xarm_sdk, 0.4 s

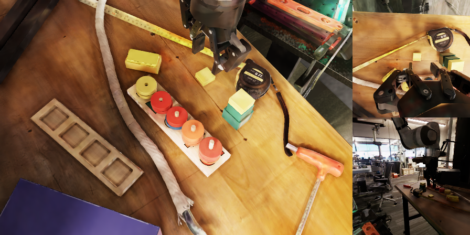R 482 14 75, -2 -1 -100, 22 97 -2, 46. Camera 780 204 537, -34 -30 -89, -67 75 1
arm.set_servo_cartesian([481.5, 13.9, 74.6, -179.1, -0.9, 167.0])
arm.set_gripper_position(481)

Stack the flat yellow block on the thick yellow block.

arm.set_servo_cartesian([475.8, 9.3, 59.8, -179.9, -0.4, 166.0])
